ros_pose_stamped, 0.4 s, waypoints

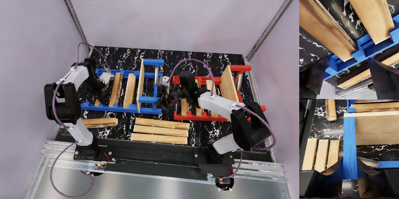R 246 -16 144, 4 93 -36, 100 -5 -1, 23. L 296 318 70, 8 -16 -98, -61 -79 8, 80. Camera -193 -1 899, 51 3 -86, 3 -100 -1
right_pose: {position: {x: 0.2458, y: -0.0158, z: 0.1444}, orientation: {x: -0.599, y: -0.565, z: -0.407, w: 0.396}}
right_gripper: {position: 0.0235}
left_pose: {position: {x: 0.2957, y: 0.3178, z: 0.0695}, orientation: {x: 0.943, y: -0.321, z: 0.064, w: 0.064}}
left_gripper: {position: 0.0798}

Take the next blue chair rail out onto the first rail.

right_pose: {position: {x: 0.2458, y: -0.0158, z: 0.1444}, orientation: {x: -0.600, y: -0.564, z: -0.406, w: 0.396}}
right_gripper: {position: 0.0000}
left_pose: {position: {x: 0.3730, y: 0.3260, z: 0.0776}, orientation: {x: 0.989, y: -0.121, z: 0.081, w: 0.005}}
left_gripper: {position: 0.0811}
